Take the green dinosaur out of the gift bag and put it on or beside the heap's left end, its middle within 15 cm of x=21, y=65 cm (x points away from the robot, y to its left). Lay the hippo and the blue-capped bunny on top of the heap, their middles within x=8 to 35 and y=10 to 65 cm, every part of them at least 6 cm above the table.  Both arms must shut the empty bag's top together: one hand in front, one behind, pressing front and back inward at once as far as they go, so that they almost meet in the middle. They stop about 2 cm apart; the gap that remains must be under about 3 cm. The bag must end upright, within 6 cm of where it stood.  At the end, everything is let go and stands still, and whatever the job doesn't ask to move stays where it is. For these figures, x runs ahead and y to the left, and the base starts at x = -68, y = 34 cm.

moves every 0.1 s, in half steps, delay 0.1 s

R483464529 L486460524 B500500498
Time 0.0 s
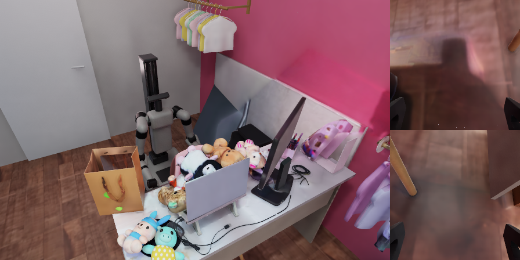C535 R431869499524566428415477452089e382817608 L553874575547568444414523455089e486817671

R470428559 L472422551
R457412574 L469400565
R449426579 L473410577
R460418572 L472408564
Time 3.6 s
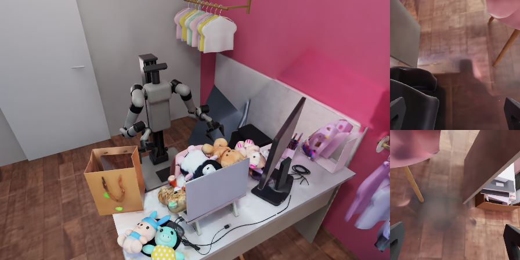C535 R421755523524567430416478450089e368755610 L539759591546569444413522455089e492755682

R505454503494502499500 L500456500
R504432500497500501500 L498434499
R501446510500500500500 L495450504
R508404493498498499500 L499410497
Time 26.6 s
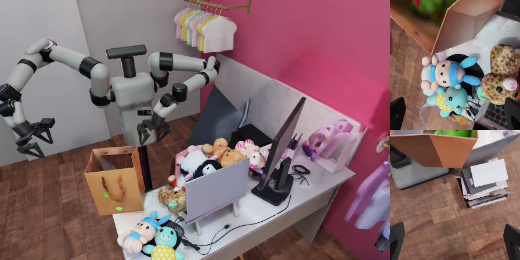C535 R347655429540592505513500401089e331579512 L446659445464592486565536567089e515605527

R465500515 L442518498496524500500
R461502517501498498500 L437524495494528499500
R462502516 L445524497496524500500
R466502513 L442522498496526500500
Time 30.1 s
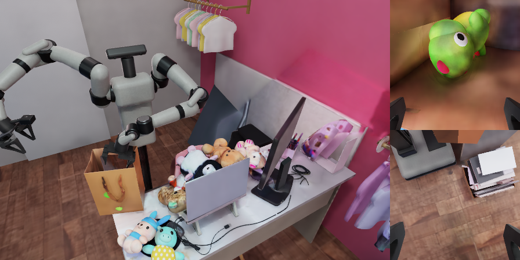C535 R322658439540591505513500401089e331580513 L407687440464593495592536515089e499628491

L474560497
L474562497
L484578496
L488584498505496498500
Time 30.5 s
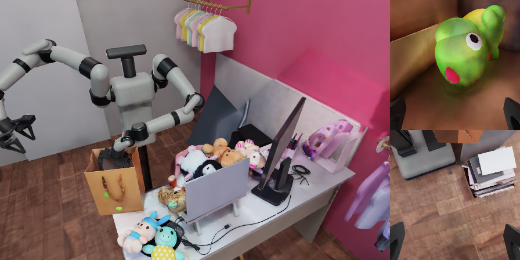C535 R322658439540591505513500401089e331580513 L402698439463593494592537514088e494634488

L469554494
L461552492
L477538501
L485524499
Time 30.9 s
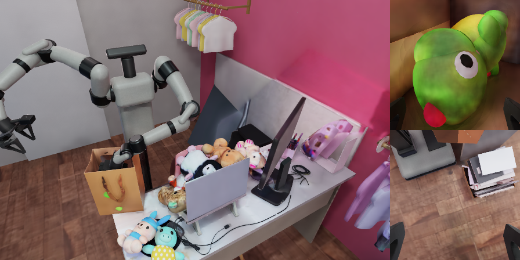C535 R322658439540591505513500401089e331580513 L398712439464593495592536515088e489642486

L483520493
L481530494
L480534498
L481532497
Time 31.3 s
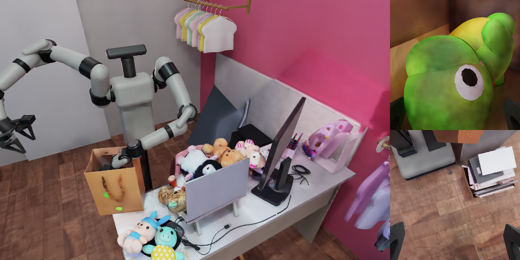C535 R322658439540591505513500401089e331580513 L395718438464593495592536515088e486645485

L481532497
L487518500499500502494
L493504501499500502494
L498496499499500502488
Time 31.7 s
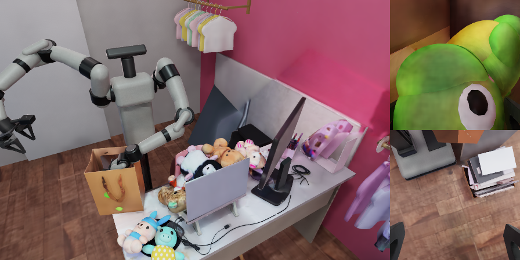C535 R322658439540591505513500401089e331580513 L393723438463593495592537515085e483649485

L498496499499498502488
L498496499500498500488
L501498498500500500488
L502498501500500500494
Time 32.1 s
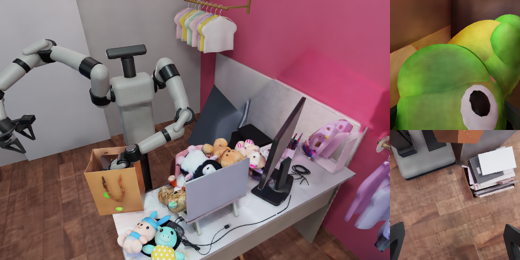C535 R322658439540591505513500401089e331580513 L393723437463593494592537515075e483649485

L500496500500500500494
L511470501500500500494
L520444504500500500504
L531428501
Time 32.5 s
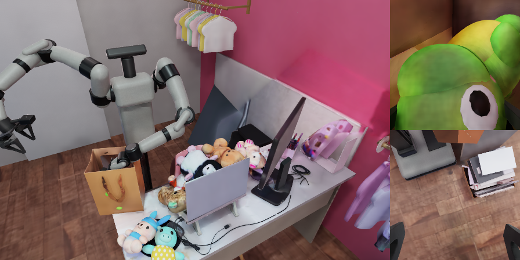C535 R322658439540591505513500401089e331580513 L393720439463593495591538514075e485647485

L537428495
L533418498
L528406499
L519390499
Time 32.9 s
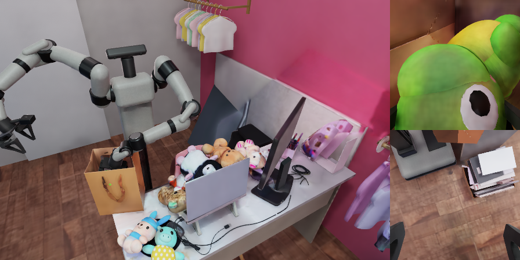C535 R322658439540591505513500401089e331580513 L398705439462593495591538515075e491639487

L518386501
L514382499
L514382499
L512382500
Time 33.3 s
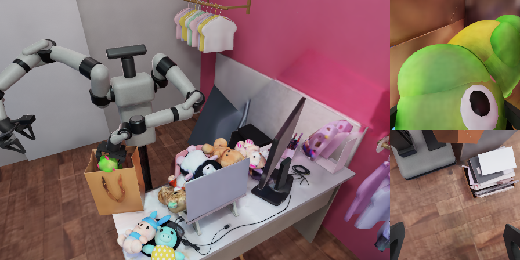C535 R322658439540591505513500401089e331580513 L400682440462592495591538515075e495628488

L508382498
L506384497e502454501
L506382497e500454500
L504384500
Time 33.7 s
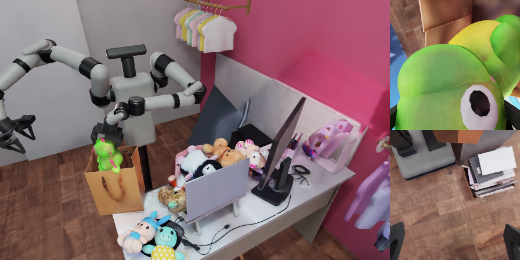C535 R322658439540591505513500401089e331580513 L400658440462593495591538515075e496618488

L503382499
L503428499
L501476498e498474504
L502504501e500488504
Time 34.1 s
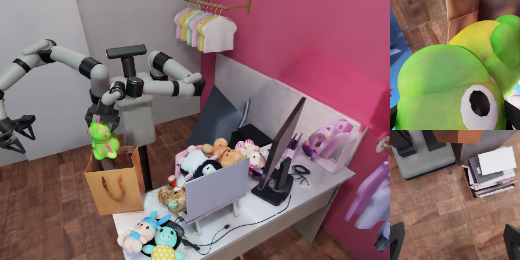C535 R322658439540591505513500401089e331580513 L401640440463593494591538515075e496610488

hold
L501492498
L501494498
L501494498
